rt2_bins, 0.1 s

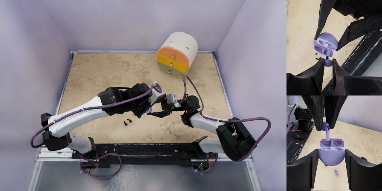R 174 -22 225, -12 98 13, 97 9 24, 49. L 152 6 266, 38 -48 -79, -83 -56 -5, 16. Camera -156 15 951, 49 -1 -87, 0 -100 1

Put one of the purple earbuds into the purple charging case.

0 128 128 128 128 128 128 234 128 127 126 128 128 128 230
